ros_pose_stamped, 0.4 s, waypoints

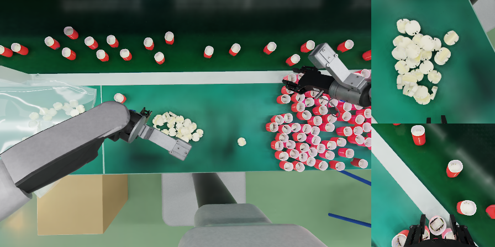R 424 -230 44, 37 40 -84, 73 -68 0, 42. L 283 237 56, 0 1 -100, -87 49 0, 17. Camera 281 117 731, 0 -1 -100, -1 -100 1
right_pose: {position: {x: 0.4239, y: -0.2304, z: 0.0444}, orientation: {x: -0.878, y: -0.384, z: -0.262, w: 0.115}}
right_gripper: {position: 0.0416}
left_pose: {position: {x: 0.2835, y: 0.2369, z: 0.0557}, orientation: {x: -0.503, y: 0.865, z: 0.002, w: 0.002}}
left_gripper: {position: 0.0172}

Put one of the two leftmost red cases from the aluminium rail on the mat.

right_pose: {position: {x: 0.4230, y: -0.2306, z: 0.0426}, orientation: {x: -0.878, y: -0.383, z: -0.261, w: 0.114}}
right_gripper: {position: 0.0402}
left_pose: {position: {x: 0.2626, y: 0.1592, z: 0.0567}, orientation: {x: -0.125, y: 0.992, z: 0.003, w: -0.002}}
left_gripper: {position: 0.0479}
